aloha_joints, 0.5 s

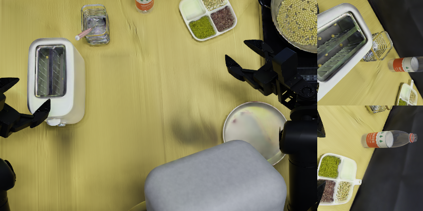R joints 12 -9 -4 -137 14 53 46, 457 -182 207, 74 44 -51, 54 -84 4, 62. L joints 23 27 34 -136 -5 50 -66, 386 366 223, 64 -40 -65, -61 -79 -11, 92. Camera 143 58 1143, 18 -1 -98, -8 -100 0
[0.396, 0.477, 0.592, -2.366, -0.085, 0.868, -1.151, 1.00, 0.206, -0.161, -0.073, -2.399, 0.245, 0.934, 0.803, 0.67]

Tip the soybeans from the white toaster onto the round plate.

[0.388, 0.578, 0.597, -2.221, -0.065, 0.675, -1.225, 1.00, 0.243, -0.224, 0.059, -2.345, 0.171, 0.798, 0.674, 0.46]
